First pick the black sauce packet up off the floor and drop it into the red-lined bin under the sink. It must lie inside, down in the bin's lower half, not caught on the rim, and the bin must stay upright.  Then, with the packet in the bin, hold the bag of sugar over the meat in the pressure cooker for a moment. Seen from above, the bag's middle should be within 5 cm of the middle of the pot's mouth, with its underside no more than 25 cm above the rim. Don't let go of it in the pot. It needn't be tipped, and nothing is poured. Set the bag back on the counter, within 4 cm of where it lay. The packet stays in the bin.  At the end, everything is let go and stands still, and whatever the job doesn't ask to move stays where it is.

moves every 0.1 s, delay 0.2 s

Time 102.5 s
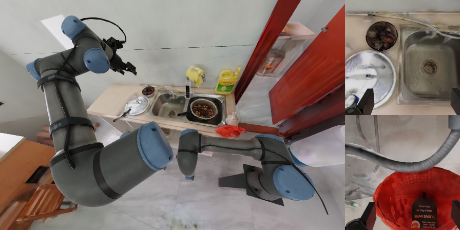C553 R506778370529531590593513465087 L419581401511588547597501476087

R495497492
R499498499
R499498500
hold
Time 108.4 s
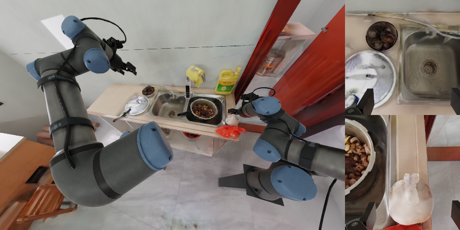C553 R595655355513586548596500473087 L419581401511588547597501476087

R500503502
R500512508
R501524516
R503534520
R506537520
R507533515
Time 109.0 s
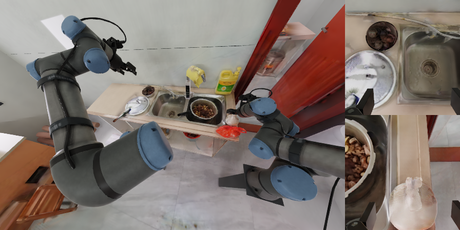C553 R595660358513586549596500473087 L419581401511588547597501476087

R507523510
R503511504
R501503501
hold
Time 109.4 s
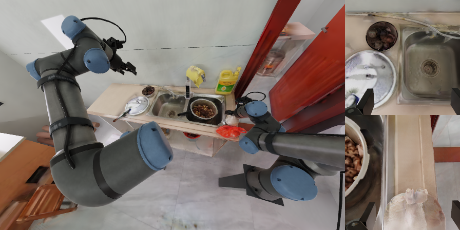C553 R598671364514586548596500473087 L419581401511588547597501476087

hold
hold
R500500500500500500460
R500500500500500500460
R500500500500500500460
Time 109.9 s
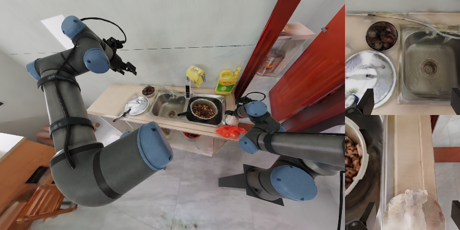C553 R598671364514586548596500473087 L419581401511588547597501476087

R500500500500500500460
R500500500500500500460
R500500500500500500460
R500500500500500500463
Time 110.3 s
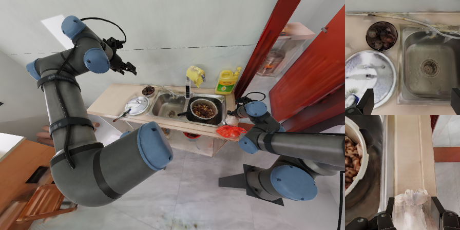C553 R598671364514586548596500473041 L419581401511588547597501476087

R500500500500500500463
R500500500500500500463
hold
hold
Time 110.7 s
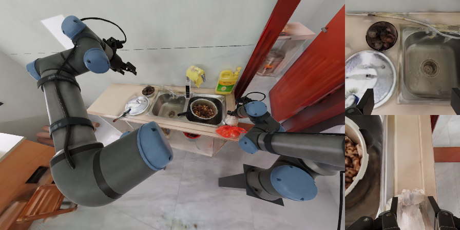C553 R598671364514586548596500473037 L419581401511588547597501476087

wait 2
R500496500
R500492500
R500487501
R499485501
R499484501
R499483501
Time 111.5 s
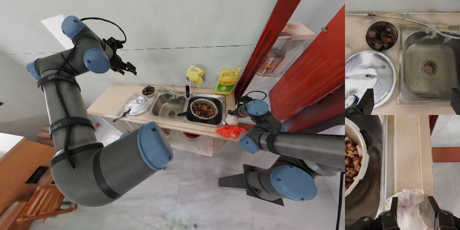C553 R598668363514587548596500473037 L419581401511588547597501476087

R499485502
R499486502
R500492501
R500495501
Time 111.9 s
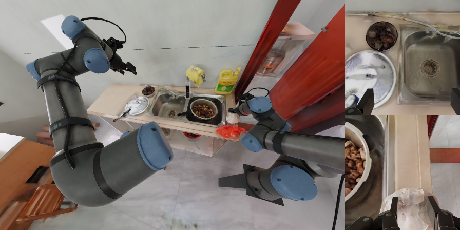C553 R598664363514587548596500473037 L419581401511588547597501476087

hold
hold
R496498505501499500490
R485496517503496500490
R470493534506493500490
